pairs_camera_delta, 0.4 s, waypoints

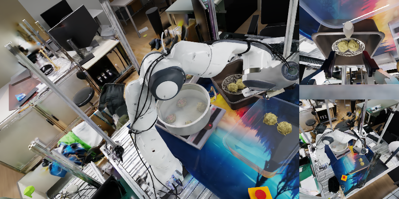R 552 -54 952, 18 14 97, -91 39 12, 51. Camera 1006, -38 -65 -66

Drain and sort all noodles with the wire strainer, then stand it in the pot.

position x=+19 y=+36 z=+33 rotation rx=-0.1 ry=+0.0 rz=+0.1 grip=-1
